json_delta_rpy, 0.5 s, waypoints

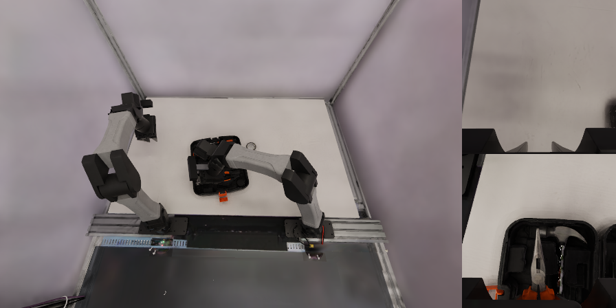R 193 89 67, -6 37 -93, 97 22 3, 39. L 348 386 128, 39 6 -92, 14 -99 0, 30. Camera -123 14 843, 49 1 -87, 2 -100 0

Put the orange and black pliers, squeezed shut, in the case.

{"right": {"position": {"x": -4.6, "y": -0.3, "z": -4.5}, "rotation": {"roll": -0.4, "pitch": 0.4, "yaw": 0.0}, "grip": 0.00}, "left": {"position": {"x": -0.2, "y": 0.0, "z": 0.2}}}
